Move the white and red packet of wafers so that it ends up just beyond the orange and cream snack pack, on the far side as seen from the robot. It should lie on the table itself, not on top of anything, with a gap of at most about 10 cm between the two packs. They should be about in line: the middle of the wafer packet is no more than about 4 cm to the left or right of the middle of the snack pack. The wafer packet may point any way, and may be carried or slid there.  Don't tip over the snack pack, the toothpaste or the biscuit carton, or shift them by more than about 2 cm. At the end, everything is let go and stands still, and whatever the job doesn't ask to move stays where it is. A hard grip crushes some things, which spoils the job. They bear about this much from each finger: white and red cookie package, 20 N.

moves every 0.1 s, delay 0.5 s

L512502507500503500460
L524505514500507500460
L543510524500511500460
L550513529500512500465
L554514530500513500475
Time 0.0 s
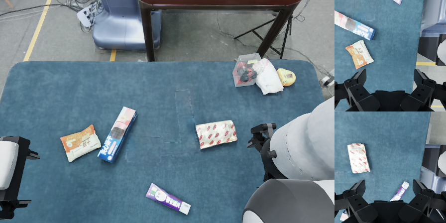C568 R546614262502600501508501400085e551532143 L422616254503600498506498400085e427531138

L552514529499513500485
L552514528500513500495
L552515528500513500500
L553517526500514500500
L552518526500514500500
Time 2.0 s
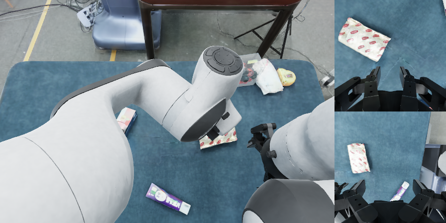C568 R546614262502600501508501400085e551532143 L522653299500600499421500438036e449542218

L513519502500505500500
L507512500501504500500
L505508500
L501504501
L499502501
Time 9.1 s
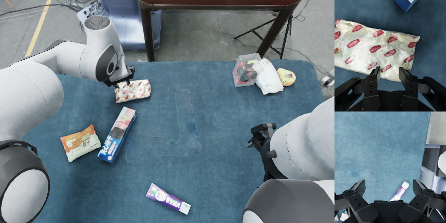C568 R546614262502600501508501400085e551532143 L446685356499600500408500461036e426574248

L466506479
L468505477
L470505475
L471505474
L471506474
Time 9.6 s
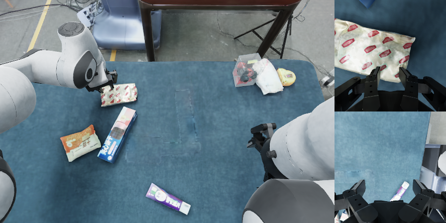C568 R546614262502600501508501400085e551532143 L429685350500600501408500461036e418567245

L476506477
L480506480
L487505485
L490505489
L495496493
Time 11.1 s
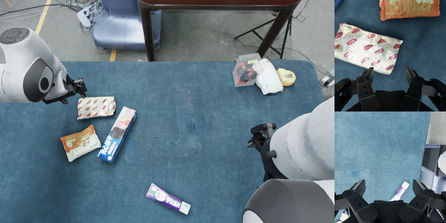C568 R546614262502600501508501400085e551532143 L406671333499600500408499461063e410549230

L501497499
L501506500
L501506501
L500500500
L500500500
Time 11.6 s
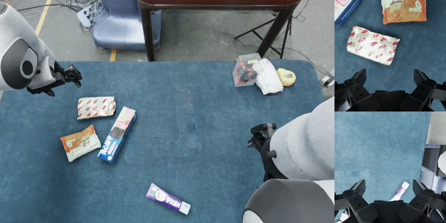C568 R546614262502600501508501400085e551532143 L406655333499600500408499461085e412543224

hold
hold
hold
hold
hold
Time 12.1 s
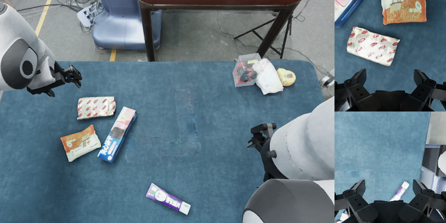C568 R546614262502600501508501400085e551532143 L406656332500600500408500461085e412543224

hold
L510505500500500500460
L520510500500500500460
L531521499500500500460
L533528498500500501465
L525531499500499501475
L518530500500499501485
L507522501500500501495
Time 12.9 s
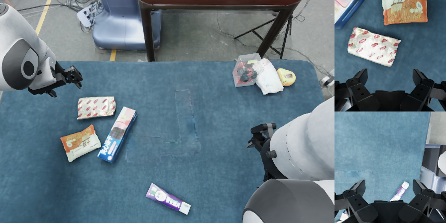C568 R546614262502600501508501400085e551532143 L408657332500600500408500461076e412544225

L504517500
L501509501
L500506500
L499503500
hold
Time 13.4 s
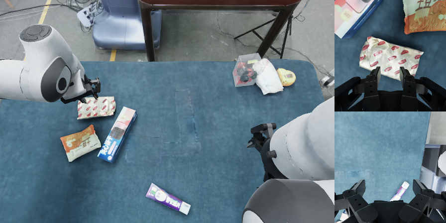C568 R546614262502600501508501400085e551532143 L422672332500600499408500461036e415548230

hold
hold
hold
hold
hold
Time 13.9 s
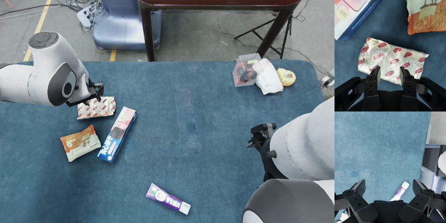C568 R546614262502600501508501400085e551532143 L423676332500600499408500461036e415550232

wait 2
L499503500
L499506501
L499507501
L500507501
L500506501
L500506501
L500507502
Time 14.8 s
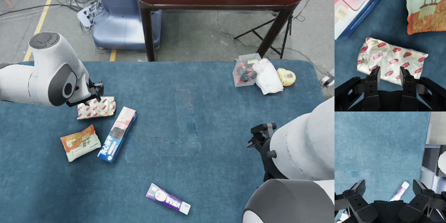C568 R546614262502600501508501400085e551532143 L422676332499600499408499461036e415550233

L499507502
L499506502
L500507501
L500507501
L500507501
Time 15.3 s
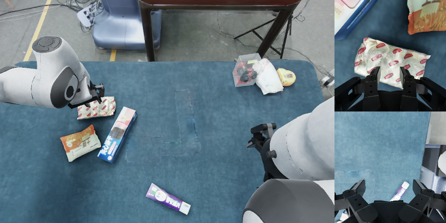C568 R546614262502600501508501400085e551532143 L422679332499600499408499461036e415552234

L499506502
L500506502
L500506501
L500507501
L500508501
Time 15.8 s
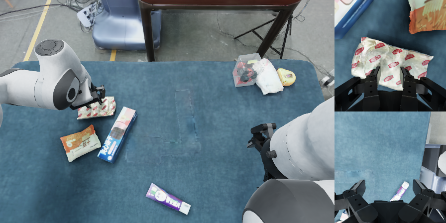C568 R546614262502600501508501400085e551532143 L422683332499600499408499461036e415553235

L500510501
L500500500
L500500500
hold
hold
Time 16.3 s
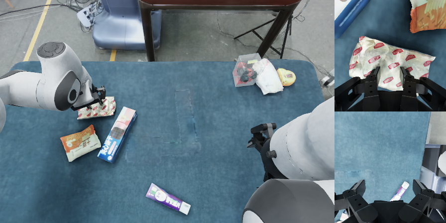C568 R546614262502600501508501400085e551532143 L422685332499600500408499461036e415554236

hold
L494502500
L488505500
L477506501
L470507502
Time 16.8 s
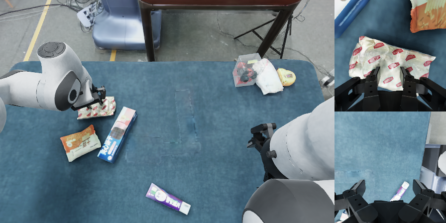C568 R546614262502600501508501400085e551532143 L422685332499600500408499461036e415554236

L475506501
L483506500
L494496499
L496486499
L497474499499500500528
L500466499500500500528
L503466499500500499540
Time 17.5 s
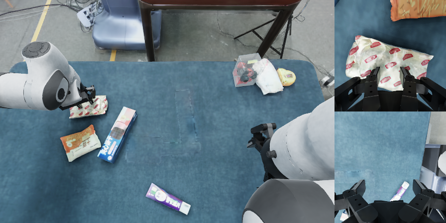C568 R546614262502600501508501400085e551532143 L411685333499600500408500461036e411555236

L502468498500500499536
L500467499499501499527
L500464499499501500517
L502466500499500499508
L501469499
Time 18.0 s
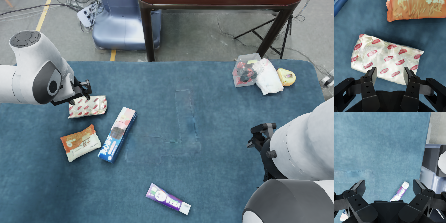C568 R546614262502600501508501400085e551532143 L410674333499600500408499460054e411550232

L501484499
L500496500
L502506500
L502506501
L500500500
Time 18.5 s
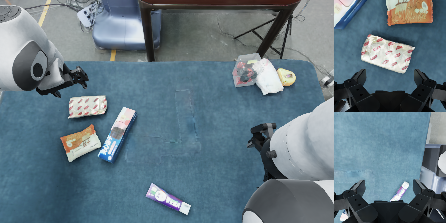C568 R546614262502600501508501400085e551532143 L410657333499600499408499461085e413544226

L500500500
hold
hold
hold
hold
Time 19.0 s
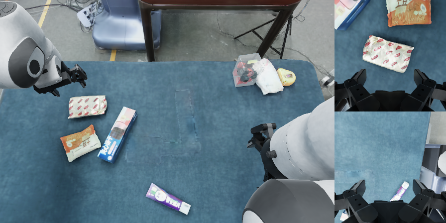C568 R546614262502600501508501400085e551532143 L410656333499600499408499461085e413543225

hold
hold
hold
hold
hold
hold
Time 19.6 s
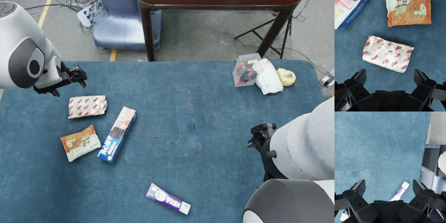C568 R546614262502600501508501400085e551532143 L410656333499600499408499461085e413543225

hold
hold
hold
hold
hold
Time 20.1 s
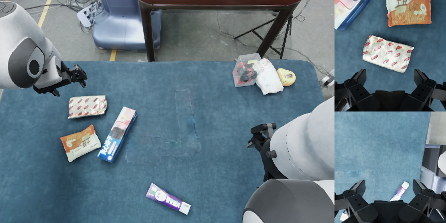C568 R546614262502600501508501400085e551532143 L410656333499600499408499461085e413543225

hold
hold
hold
hold
hold
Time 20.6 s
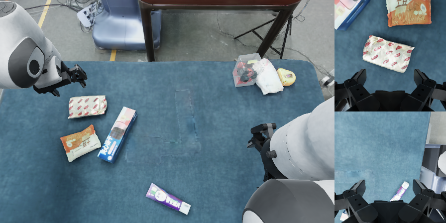C568 R546614262502600501508501400085e551532143 L410656333500600499408499461085e413543225

done
